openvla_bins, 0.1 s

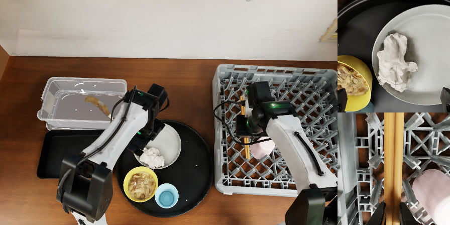R 264 61 832, 5 24 97, 100 5 -6, 14. L -81 103 830, -7 52 85, 57 -68 46, 91. Camera 913, 0 -44 -90

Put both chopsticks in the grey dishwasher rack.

128 128 129 129 128 128 0 129 129 130 127 128 128 249
